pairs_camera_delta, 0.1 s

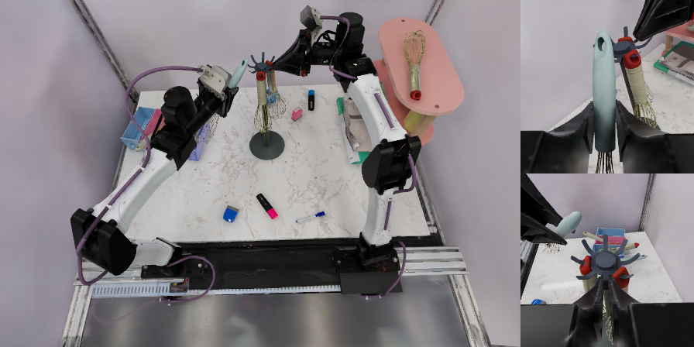R 46 -302 786, -99 -6 8, 10 -87 49, 6. L -78 -235 772, 58 -74 34, 80 60 -5, 24. Camera 956, -3 -48 -88

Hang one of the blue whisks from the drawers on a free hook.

R: position x=+0 y=+0 z=+0 grip=-3 | L: position x=+7 y=+4 z=+12 rotation rx=-1.6 ry=-0.4 rz=+0.8 grip=-24
